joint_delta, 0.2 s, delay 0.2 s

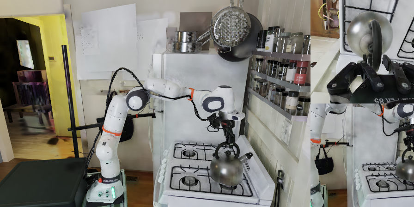R joints -9 18 -3 -88 1 116 -1, 688 -135 239, 17 -4 -99, 20 98 0, 43. Camera 78 -1101 795, 17 94 -28, 98 -18 0

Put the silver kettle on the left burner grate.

R501487500476499520501457
